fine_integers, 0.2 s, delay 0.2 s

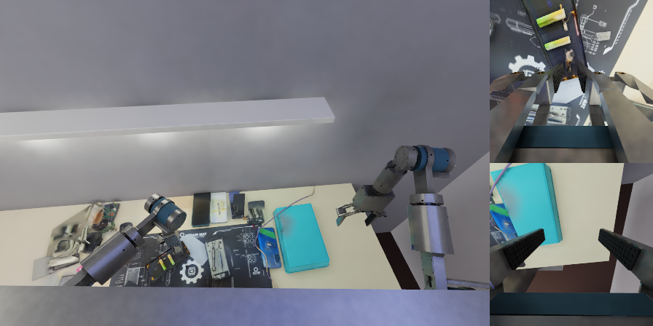R 414 -387 192, -1 -1 -100, 1 -100 1, 92. L 378 243 24, 0 0 -100, 93 37 0, 26. Base. Camera 55 0 958, 64 -1 -77, 1 -100 2
41383,-38742,19154,31289,128,-102,9221,37751,24272,2379,-17561,-26012,20,2582,0,0,0

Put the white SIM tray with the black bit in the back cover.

41360,-38764,19150,31281,128,-131,9221,37297,28017,6913,-18061,-25750,-14,3110,0,1,0
